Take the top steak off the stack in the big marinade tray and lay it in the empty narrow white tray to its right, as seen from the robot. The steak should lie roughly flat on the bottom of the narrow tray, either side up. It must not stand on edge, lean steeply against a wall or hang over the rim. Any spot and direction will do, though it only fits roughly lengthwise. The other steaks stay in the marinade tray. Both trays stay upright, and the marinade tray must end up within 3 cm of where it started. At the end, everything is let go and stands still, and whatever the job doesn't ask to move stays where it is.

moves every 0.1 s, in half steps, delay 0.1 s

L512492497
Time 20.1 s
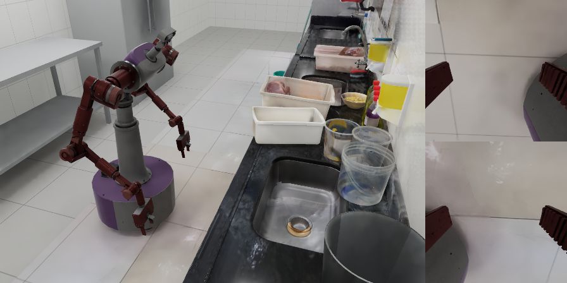C530 R406861626511599496474499403092e322737646 L449857826513599498471502404092e370728854

R505498490 L514486492497500503500
R505498490 L537470485
R504498493 L559456480
R504498493 L577444473501500502500
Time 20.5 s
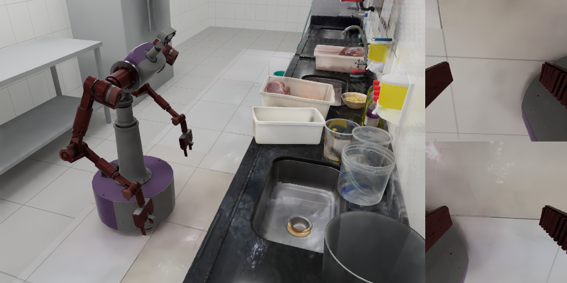C530 R406861626511599496474499403092e321737646 L454854825512599497471501404092e372729855

R504498493 L589436469
R503498495 L595428468501502502500
L593422468
L591418469
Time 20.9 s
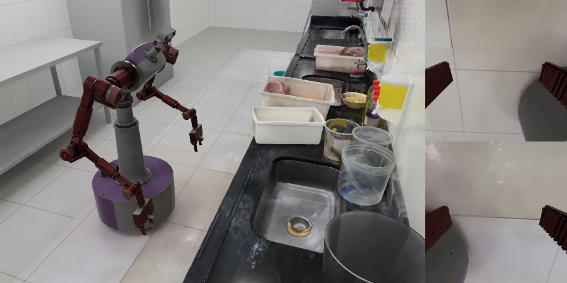C530 R406861626511599496474499403092e322737646 L474840819511599498471501404092e384736853

L587416470499502502500
L581408472
L578404475
L572400476501502502500
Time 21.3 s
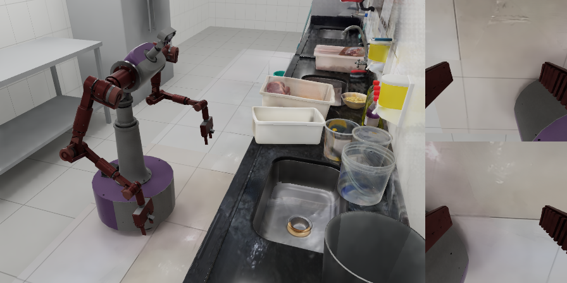C530 R406861626511599496474499403092e322737646 L496818813510599497470500405092e404744849

L567394478
L561388480
L554384480
L549382483500502500500
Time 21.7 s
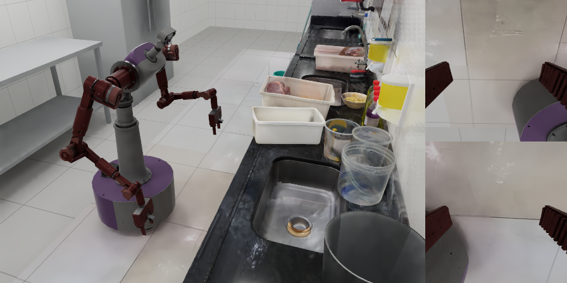C530 R406861626511599496474499403092e322737646 L510794808509600497469500405092e424746844

L547380484
L544376485500504500500
L540374486
L534372488
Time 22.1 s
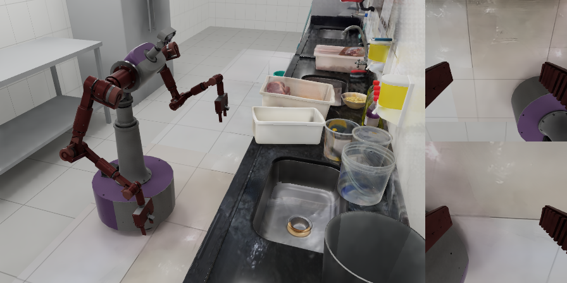C530 R406861626511599496474499403092e322737646 L521767806509600498467501406092e446744838

L530372487500504500500
L528372488e618442505
L526372490499504498500e635402598
L525372499
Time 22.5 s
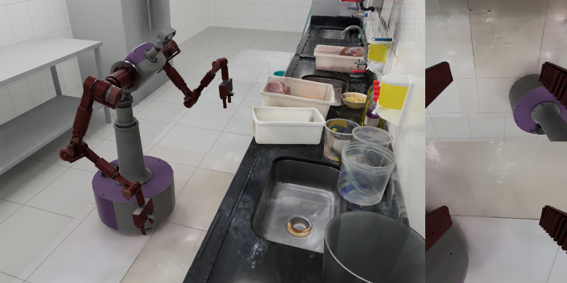C530 R406861626511599496474499404092e321737646 L527739802510599496465499406092e472733835

L520372504502506499500
L520370498499506498500e597372559
L520372498499504496500e583370546
L520372498501504496500
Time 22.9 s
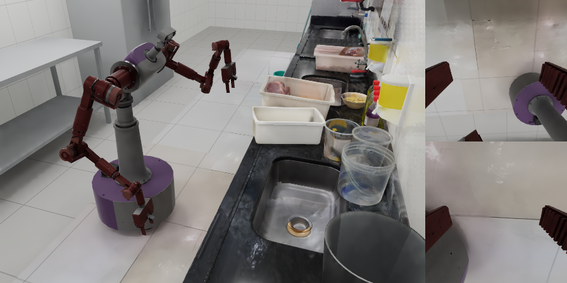C530 R406861626511599496474499403092e322737646 L532710801511599494462499408092e495707852

L522372496501504496500
L524374495498504494500e548378513
L524374497498504494500e537380512
L526374496498502492500
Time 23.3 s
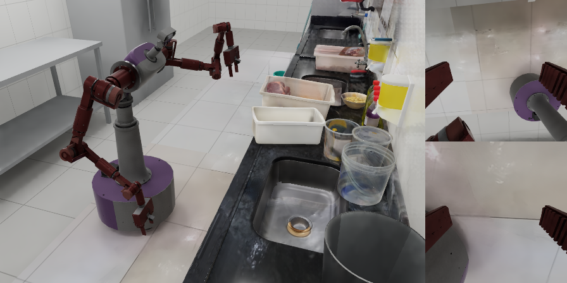C530 R406861626511599496474499403092e322737646 L537682800515599493459500409092e507681854

L529376493495502491500
L531376491495504491500e515388494
L531376491497502490500e507384496
L533378492497502490500
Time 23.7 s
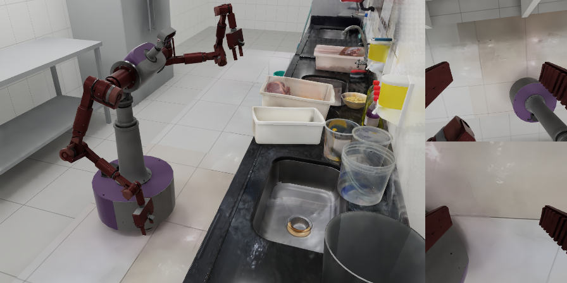C530 R406861626511599496474499403092e322737646 L544654798522597489457500410092e512657852

L533382492495502491500
L527400494495502491500e489408497
L523414493498502492500e483416505
L516442497499500496500
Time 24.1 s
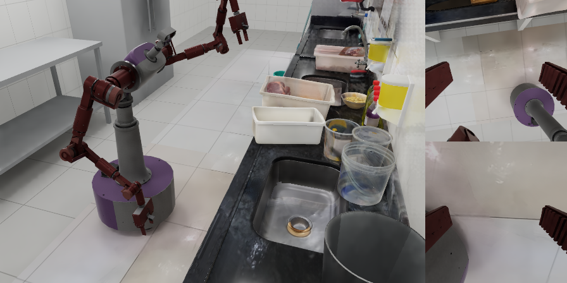C530 R406861626511599496474499403092e322737646 L550632796529595485455500411092e512638850

L510466499499500498500
L506488498e491480511
L502504499e492492517
L501506504
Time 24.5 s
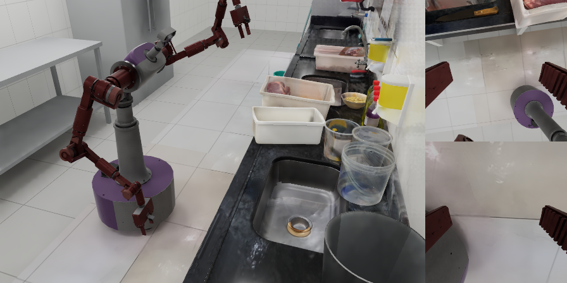C530 R406861626511599496474499403092e322737646 L553623795531594484455500411092e510629850

L499506502
L498506501
L500508500
L500506500
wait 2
B504496500
B507493499
B510490497
B513487497
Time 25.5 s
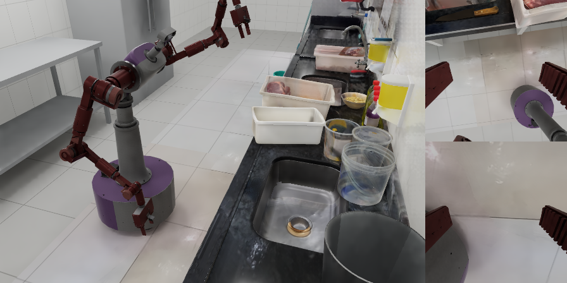C530 R407861626511599496474499403092e322737645 L553623795531594484454500411092e510628850

B514486496
B514486496
B514486496
B514486496
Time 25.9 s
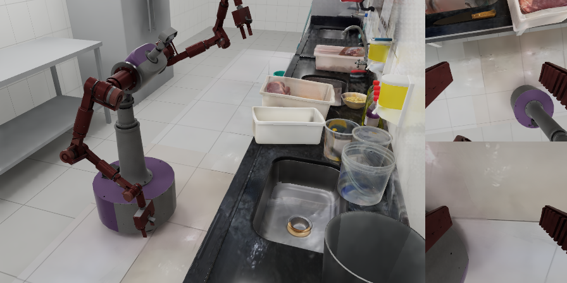C530 R408861621511599496473499404092e324737641 L555623790531594484454500411092e512629845

B514486496
B514486496
B515486496
B515485496
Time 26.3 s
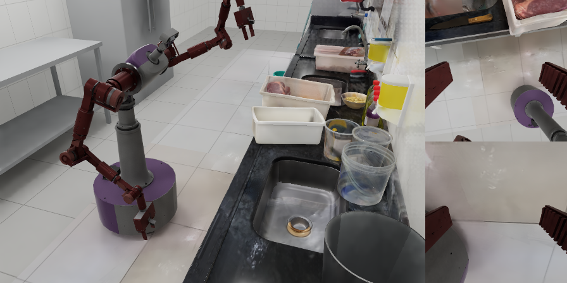C530 R410861617511599496473499404092e325737637 L558623784531594484453500411092e515629840

B515485496
B514485496
B514486496
B514486496
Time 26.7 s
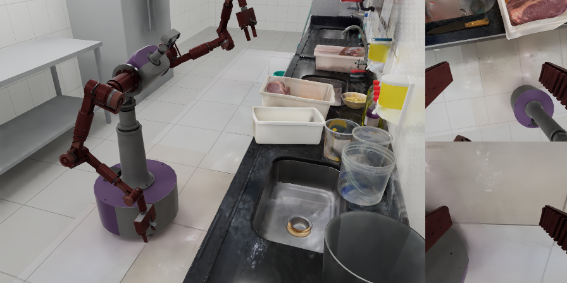C530 R411861612511599496472499404092e327737634 L560623779531594484453500412092e518629835

B514486496
B514486496
B514486496
B514486495
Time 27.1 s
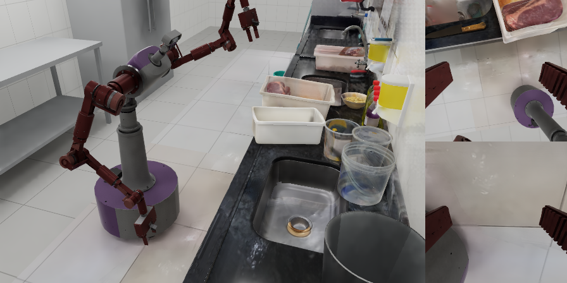C530 R413861607511599496471499404092e328737629 L563623772531594484452500412092e522629828

B514486495
B514486496
B515486496
B515485496
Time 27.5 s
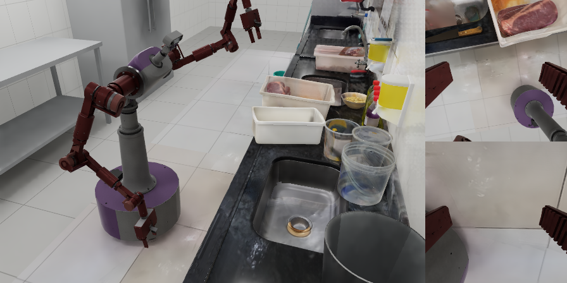C530 R414861602511599496470499404092e330737625 L566623766530594483451500413092e525629822

B515485496
B514485496
B514486495
B514486495
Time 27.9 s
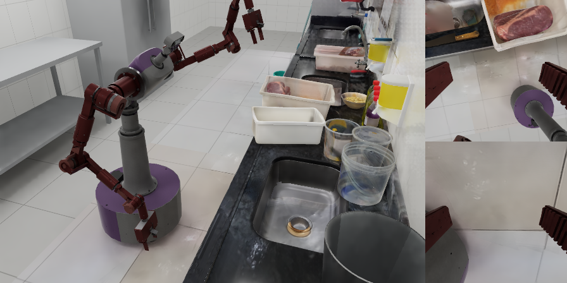C530 R415861597511599496470499405092e331737621 L569623760530594483451500413092e528629817

B514486496
B514486496
B514486496
B514486496
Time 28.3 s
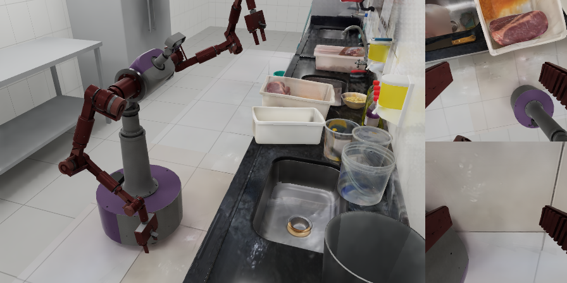C530 R416861592511599495469499405092e333737616 L571623754530594483450500413092e531629811

B514486496
B515486496
B515486496
B515486496
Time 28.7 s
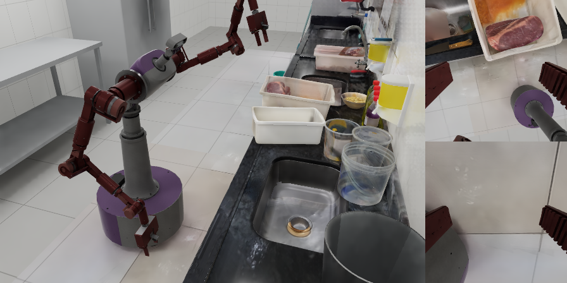C530 R418861588511599495468499405092e334737612 L573623748530594483449500414092e534629805

B514485495
B514485495
B514485495
B514486496
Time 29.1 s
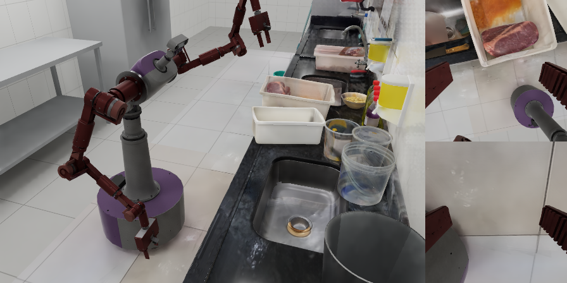C530 R419861583511599495468499405092e335737609 L576623743530594482449500414092e536629800

B514486496
B514486496
B514486496
B515486496
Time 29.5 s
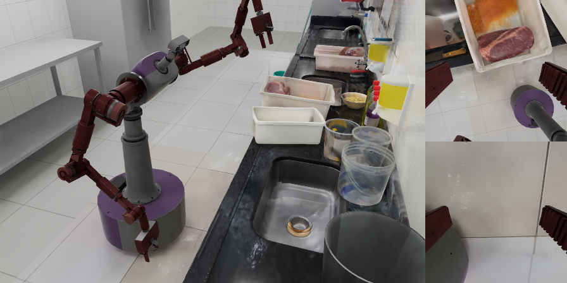C530 R420861578511599495467499406092e337737604 L578623736530594482448500415092e539629793

B515486496
B515486496
B514486496
B514486496
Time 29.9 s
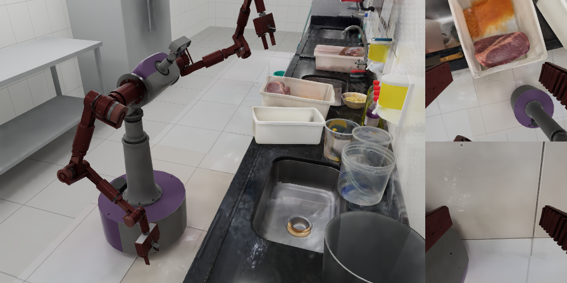C530 R421861574511599495466499406092e338737600 L580623730530594482447500415092e542629788

B514486495
B514486495
B514486496
B514486496
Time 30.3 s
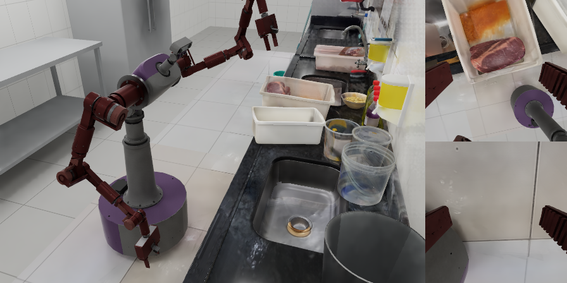C530 R422861568511599495465499406092e339737595 L583623723530594482447500416092e545629782

B515486496
B515486496
B515486496
B514485496
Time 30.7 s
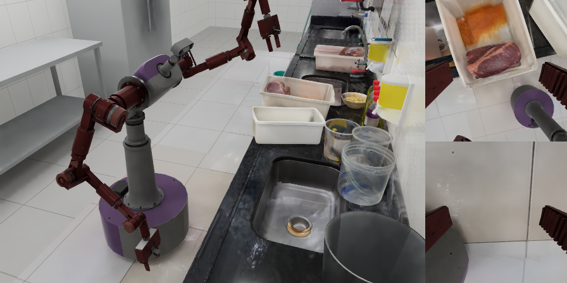C530 R423861563511599495464499407092e341737591 L585623717529594481446500416092e548629776

B514485496
B514485496
B514486496
B515486496
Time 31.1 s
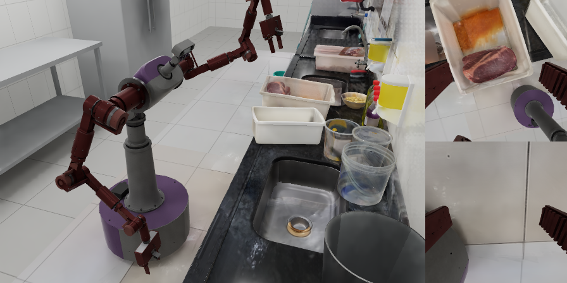C530 R424861558511599495464499407092e342737587 L587623711529594481445500416092e550629770

B511490497
B508493498
B504496499
hold
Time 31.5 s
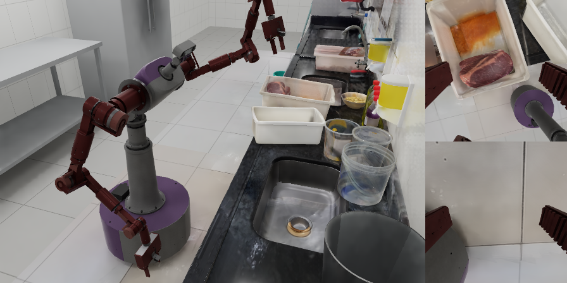C530 R425861555511599495463499407092e343737584 L589623706529594481445500417092e552629766

hold
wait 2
L503506507500506500500
L504512516499514503500
L508524529502530504500e492510547
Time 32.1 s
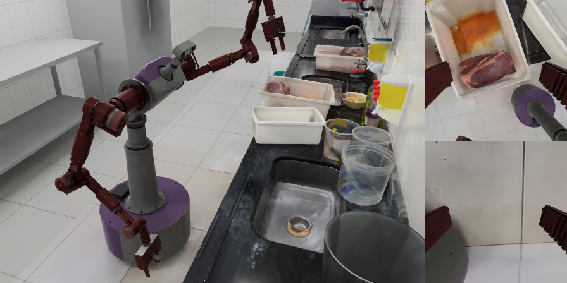C530 R425861554511599495463499407092e343737583 L589623707529594481443501418092e552629766

L511534541504542505500e490512559
L514546553505548507500
L517554554507552506500
L517564556507552506500
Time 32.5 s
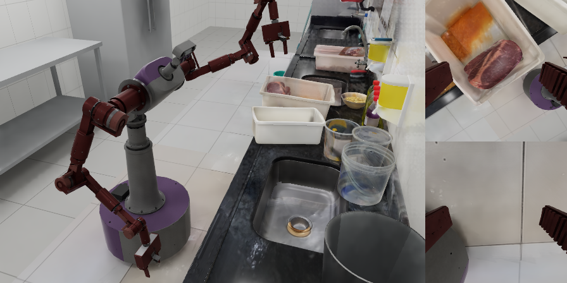C530 R424861554511599495463499407092e342737583 L592632716518596476417501444092e551634776

L515570556506552504500e487532551
L515574555508552503500e485528552
L516572556508552503500
L515574555507550501500
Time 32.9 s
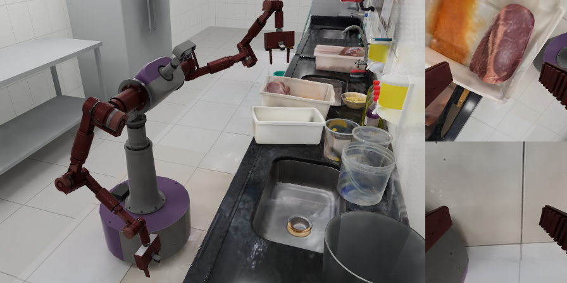C530 R424861554511599495463499407092e342737583 L595647728505597477401502484092e549641785

L513574551507546501500
L512570543507540501500
L510564535506534499500e486518532
L507546525504522500500e485504530
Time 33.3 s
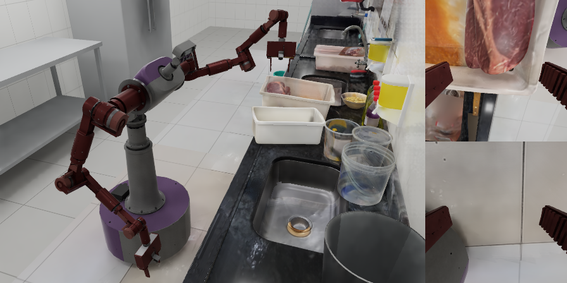C530 R424861554511599495463499407092e343737583 L597660737498598482401501516092e548648790

L503528518503512501500
L501512508
hold
hold
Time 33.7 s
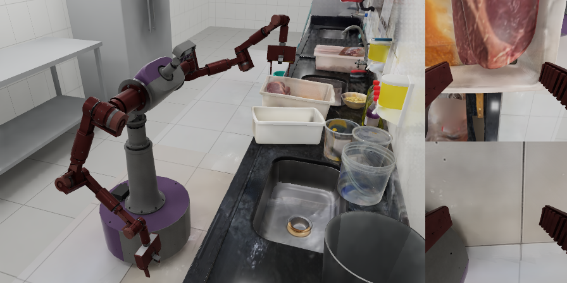C530 R424861554511599495463499407092e343737583 L599667741496599484404501527092e546649794

hold
L499508498499498498500
L497518497499496498500
L497532497
L496540495501496502500
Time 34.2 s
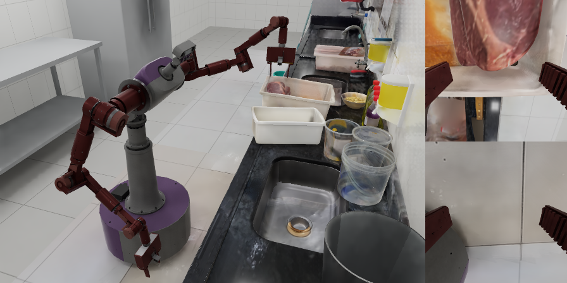C530 R424861554511599495463499407092e343737583 L598669741497599484404502526092e545651795

L494542492
L493542490e489512520
L493536490e490508517
L493526490
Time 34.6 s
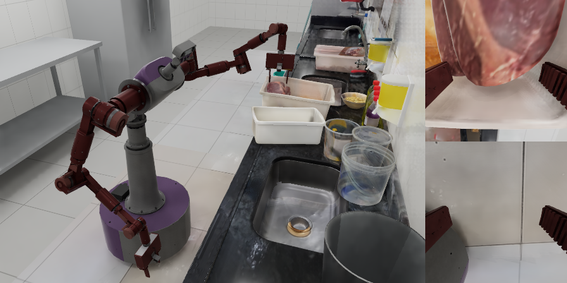C530 R424861554511599495463499407092e342737583 L597679738497599484403501525092e543655798

L494516485
L494510485
L495504489
L499500492
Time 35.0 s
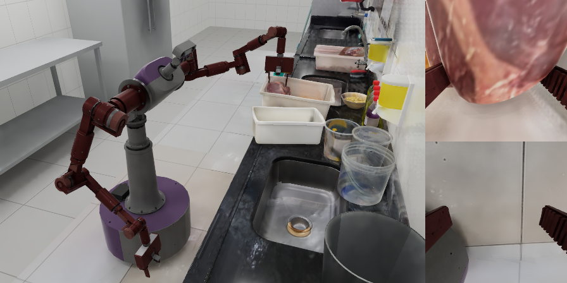C530 R424861554511599495463499407092e342737583 L596682736497599484403501524092e543656799

L500500496500500500460
L500502500500500500460
L500500500500500500460
L500500500500500500460
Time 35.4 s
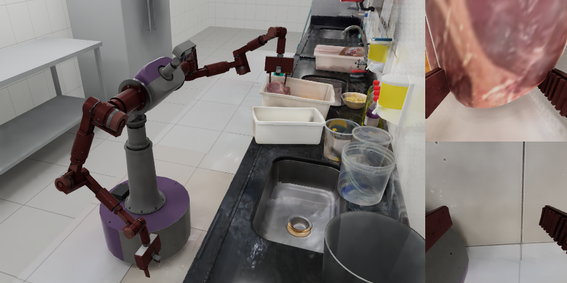C530 R424861554511599495463499407092e342737583 L596682735497599484403501524078e543656799

L500500500500500500460
L498490501
L500480500
L500462500
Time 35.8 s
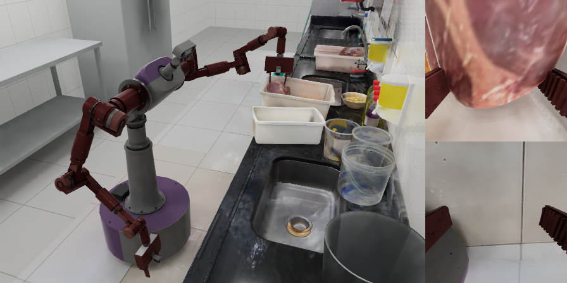C530 R424861554511599495463499407092e343737583 L596681735497599485403501524078e544655798

L500446500
L499434498
L499430498
L502442499
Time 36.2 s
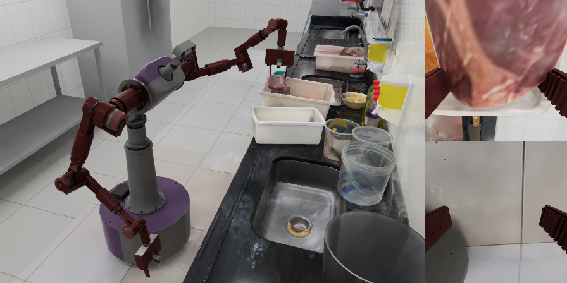C530 R425861554511599495463499407092e343737583 L596669735496599485403500524078e545650795

L502458499
L499478498e496478502
L499494498e494488507
hold
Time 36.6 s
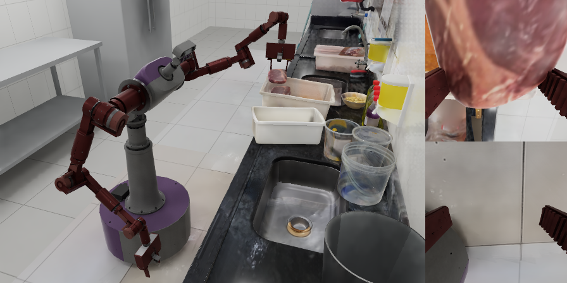C530 R424861554511599495463499407092e342737583 L596662735497599485403500524078e546644792

hold
hold
L497498488500494500490
L494498476500488500490
L488496451500478500490
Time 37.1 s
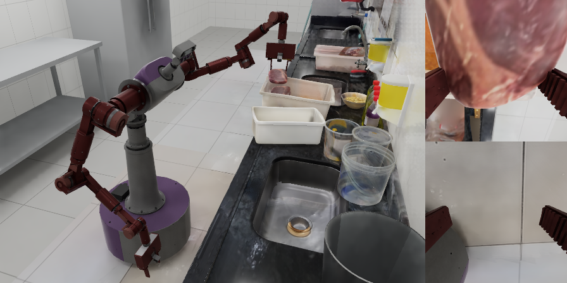C530 R424861554511599495463499407092e342737583 L596662734497599485402500522078e546644792

L481494425500468500490
L477492405500462500490
L473490392502454499490
L470490383502450499490
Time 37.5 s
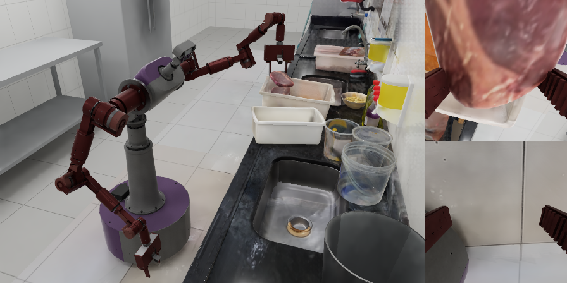C530 R425861554511599495463499407092e343737583 L591660717501599484400500492078e549641785

L470492378500450500490
L470494378500450500490
L469496376502450499490
L469498376502448499490
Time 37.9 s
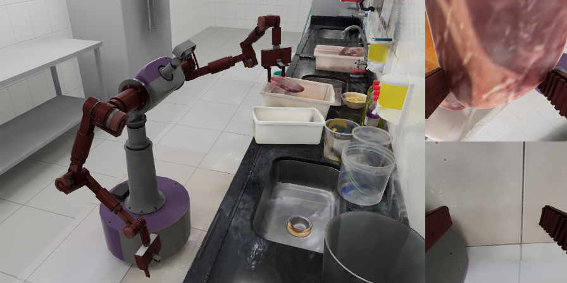C530 R425861554511599495463499407092e343737583 L585659690507599487412500452078e553635769

L467500377500448500490e508482392
L467502377500450500490e503488384
L468506374500450500490
L469506376502448499490
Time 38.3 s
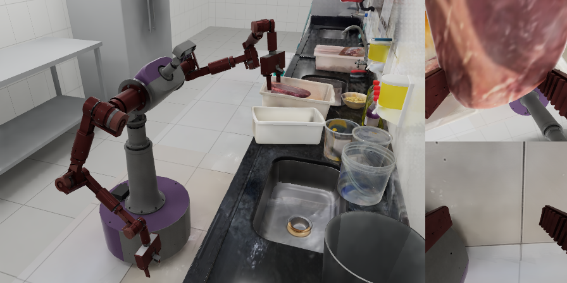C530 R425861554511599495463499407092e343737583 L579658667511599490435499424077e554631749

L468508379502448499490
L469508385500454500490
L470508393501456502490e461496382
L475508411501462502490e459502394
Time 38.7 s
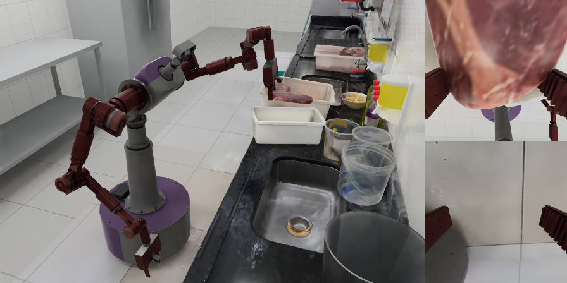C530 R425861554511599495463499407092e343737583 L572660638514599496475500403077e547624722

L478510422500470500490
L487506449500478500490
L489504470502488499490
L496502486
